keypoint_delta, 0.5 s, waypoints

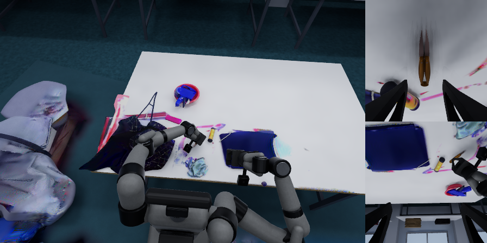R 264 878 391, 1 84 55, -100 -2 6, 89. L 116 1172 636, 24 92 31, -79 0 62, 45. Camera 1204, 1 84 55, 100 -1 0

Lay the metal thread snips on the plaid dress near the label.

R500500500496500500504500500 L504508505505499498498499503
